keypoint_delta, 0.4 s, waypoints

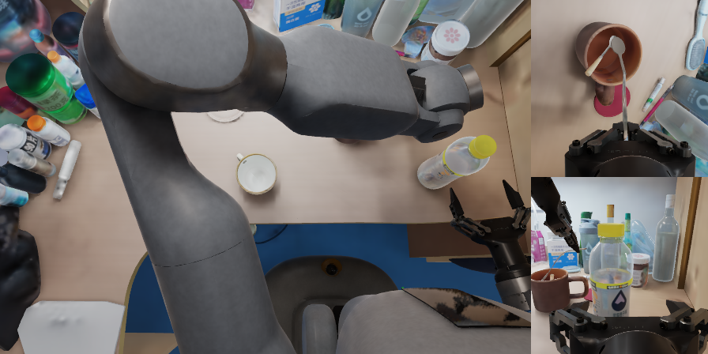R 407 723 153, -13 24 96, 99 -2 14, 103. L 260 697 343, 20 86 48, -34 -39 85, 7. Camera 855, -2 97 23, 100 2 0

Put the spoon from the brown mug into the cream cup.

L470417492481507494485500509
